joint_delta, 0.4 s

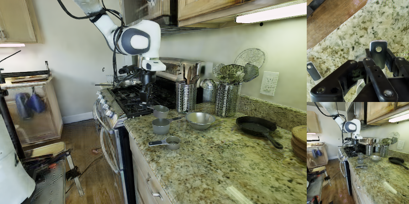R joints 16 8 -5 -129 7 133 47, 503 119 127, -9 7 -99, 66 75 0, 26. Camera 219 -484 374, 45 83 -33, 87 -49 -4

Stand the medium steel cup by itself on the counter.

R500496500497499500503474
